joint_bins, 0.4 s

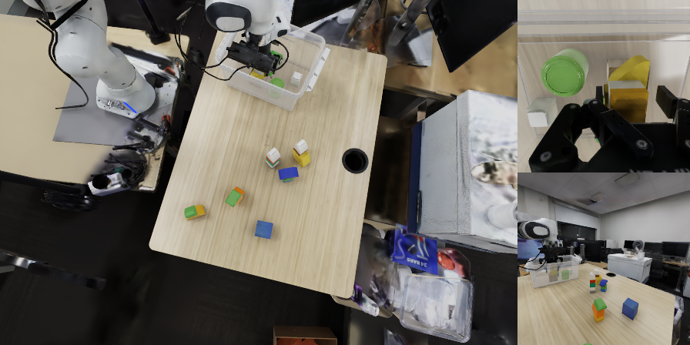R joints 11 1 0 -142 2 143 -61, 464 93 74, -1 0 -100, -95 31 1, 68. Camera 531 -458 876, -3 22 -98, 99 12 0

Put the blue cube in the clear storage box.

130 128 126 128 128 128 128 195
